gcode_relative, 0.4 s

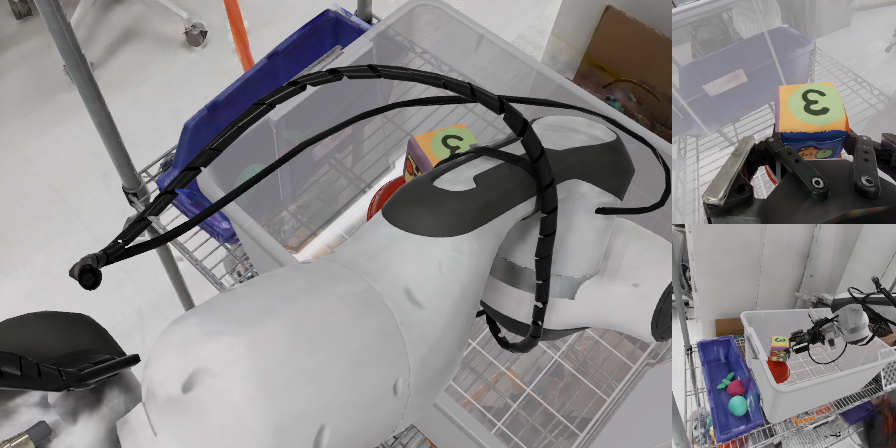R 815 72 141, 24 81 -54, 92 -37 -15, 70. Camera 381 -173 829, 35 37 -86, 73 -69 0

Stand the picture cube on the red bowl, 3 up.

G91 G1 X-0.4 Y-0.5 Z-15.5 A0.1 B0.1 C0.1 S29.7
